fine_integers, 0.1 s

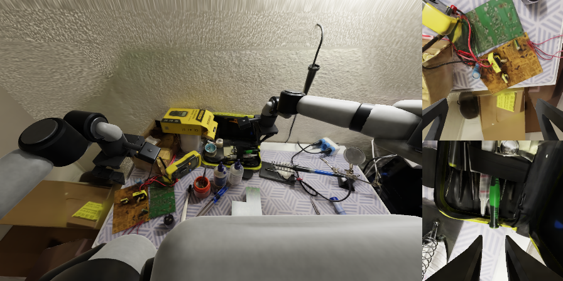R 535 -140 108, 0 8 -100, 99 11 1, 23. L 331 299 199, 1 1 -100, -98 19 -1, 90. Base. Camera 63 64 592, 69 0 -72, -1 -100 0
53491,-14034,10765,-20617,-22928,-940,2286,33090,29879,19931,-19968,24121,-14,8956,0,0,0

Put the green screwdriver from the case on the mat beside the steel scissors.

53462,-14020,9988,-20631,-22928,-930,2348,33109,29879,19951,-19952,24121,-19,8934,0,0,-2
